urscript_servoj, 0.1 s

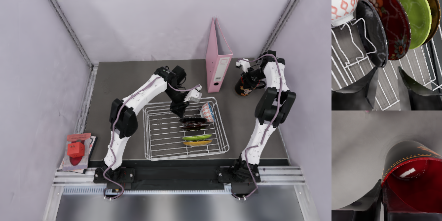R joints -17 125 113 -64 -28 -64, 461 -397 120, 33 39 -86, 76 -65 0, 5. L joints -41 125 121 -79 43 58, 266 -43 170, -39 -58 -71, -92 29 26, 33. Camera -154 16 964, 48 3 -88, 0 -100 -3
servoj([-0.3049, 2.1742, 1.9712, -1.1203, -0.4912, -1.1141]) # right
rq_move(242) # right
servoj([-0.7177, 2.1825, 2.1089, -1.3749, 0.7581, 1.0080]) # left
rq_move(160) # left

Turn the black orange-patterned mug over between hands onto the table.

servoj([-0.2991, 2.2261, 2.0262, -1.1656, -0.4792, -1.1204]) # right
rq_move(255) # right
servoj([-0.7329, 2.1797, 2.0611, -1.3169, 0.7761, 0.9831]) # left
rq_move(181) # left
